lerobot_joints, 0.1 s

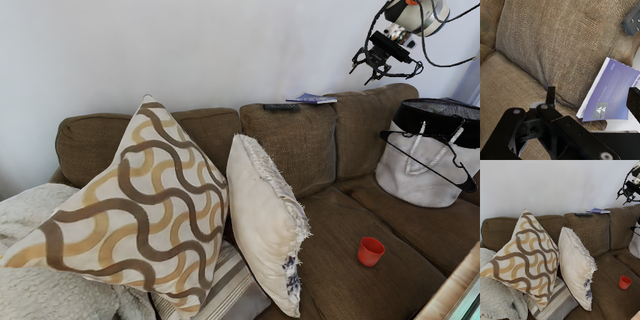R joints -16 31 -12 -84 29 129 26, 726 -280 566, 39 13 -91, 84 36 41, 74. Camera 138 671 791, 69 -45 -56, -51 -86 6
{"j1.pos": -15.9, "j2.pos": 30.5, "j3.pos": -11.8, "j4.pos": -84.1, "j5.pos": 29.1, "j6.pos": 128.7, "j7.pos": 25.7, "grip.pos": 84}

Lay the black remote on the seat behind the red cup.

{"j1.pos": -13.1, "j2.pos": 32.1, "j3.pos": -11.8, "j4.pos": -84.4, "j5.pos": 31.9, "j6.pos": 133.6, "j7.pos": 35.9, "grip.pos": 84}
